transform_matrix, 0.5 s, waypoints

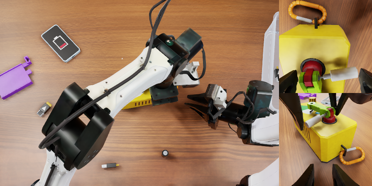R 271 -124 59, 38 89 -27, 92 -39 0, 21. L 305 -31 81, 7 3 -100, -98 -20 -7, 70. Camera 19 35 906, 31 -2 -95, -1 -100 1
right matrix: 0.109 0.921 0.375 0.271 0.247 -0.391 0.887 -0.124 0.963 -0.004 -0.270 0.059; gripper: 0.021
left matrix: 0.203 -0.977 0.071 0.305 -0.979 -0.201 0.027 -0.031 -0.012 -0.075 -0.997 0.081; gripper: 0.070

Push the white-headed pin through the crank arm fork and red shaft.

right matrix: 0.108 0.921 0.375 0.271 0.247 -0.390 0.887 -0.124 0.963 -0.003 -0.270 0.059; gripper: 0.020
left matrix: 0.277 -0.957 0.081 0.304 -0.961 -0.276 0.022 -0.036 0.001 -0.084 -0.996 0.087
